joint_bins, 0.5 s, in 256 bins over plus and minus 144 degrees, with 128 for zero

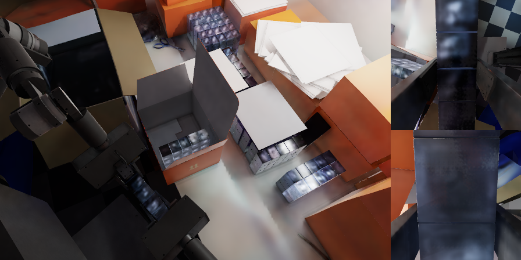R joints 130 -68 38 115 75 -54 -25, 282 -33 230, 1 92 -38, -100 0 -1, 43. L joints -26 83 3 -104 -113 64 -5, 282 46 269, 1 -35 -94, -100 0 -1, 43. Camera 266 -227 958, 33 33 -89, 71 -70 0

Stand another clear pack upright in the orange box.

128 128 128 128 128 128 128 188 128 128 128 128 128 128 128 89
